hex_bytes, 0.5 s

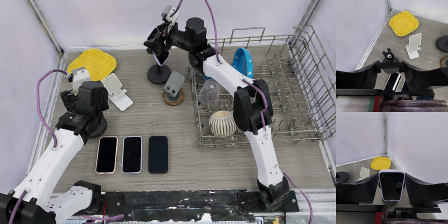R -80 678 722, -87 -1 49, 49 -9 87, 76. L -311 734 461, -46 48 75, 88 13 45, 73. Camera 945, -3 87 50, 100 3 0

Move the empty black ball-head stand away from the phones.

7F58078058008008009938E464BAC297485D71A9FE
